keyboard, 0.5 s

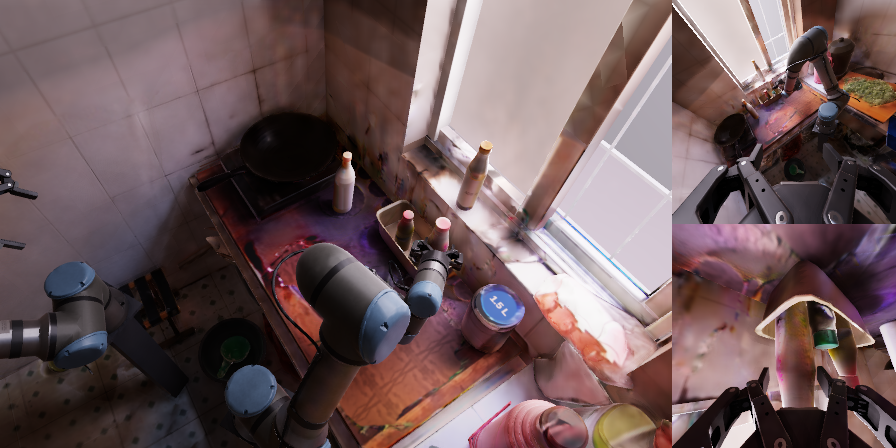R 294 1137 711, 29 51 81, -94 1 34, 73. L -528 657 458, 71 68 17, -1 25 -97, 88. Camera 1291, 0 82 57, 100 0 0

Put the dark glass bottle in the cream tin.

R> a47 r97 w9 k16 q4 j4 x10
